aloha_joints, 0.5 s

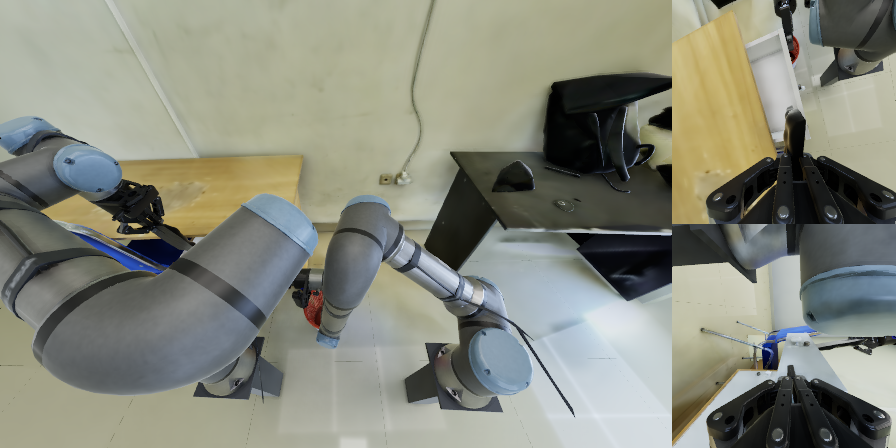R joints -15 -146 -116 78 101 -91, 255 285 -109, 7 99 -7, 1 7 100, 0. L joints -23 -62 -113 -94 80 168, 280 551 118, 17 -4 -98, -97 19 -17, 9. Camera -111 -2 548, 70 5 -72, 4 -100 -3
[-0.402, -1.074, -1.964, -1.640, 1.401, 2.926, 0.10, -0.258, -2.556, -2.017, 1.358, 1.756, -1.584, 0.00]

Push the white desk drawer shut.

[-0.403, -1.074, -1.963, -1.641, 1.402, 2.926, 0.00, -0.324, -2.600, -1.801, 1.187, 1.618, -1.576, 0.00]
